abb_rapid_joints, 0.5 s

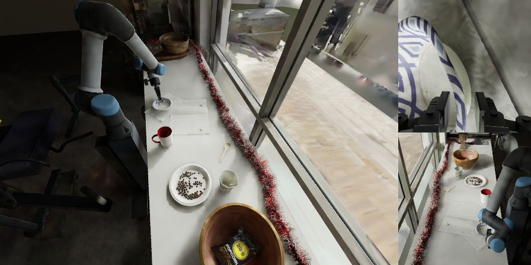R joints -129 -55 114 -113 -123 -127, 257 315 34, 10 -72 -68, -9 68 -73, 22. Camera 319 -729 836, 15 62 -77, 97 -23 0
MoveAbsJ [-129.4,-55.1,113.8,-112.9,-122.6,-126.6], vmax, fine, tool0;
g_MoveTo 21.7;

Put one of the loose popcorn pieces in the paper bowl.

MoveAbsJ [-128.1,-55.9,111.0,-108.6,-121.8,-125.3], vmax, fine, tool0;
g_MoveTo 21.9;
